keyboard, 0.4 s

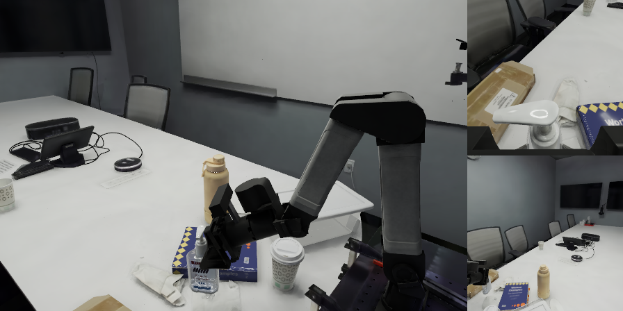R -57 481 533, -87 47 14, 17 1 99, 36. Camera 643, 0 38 93, 100 -1 0

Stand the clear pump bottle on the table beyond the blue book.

> x14
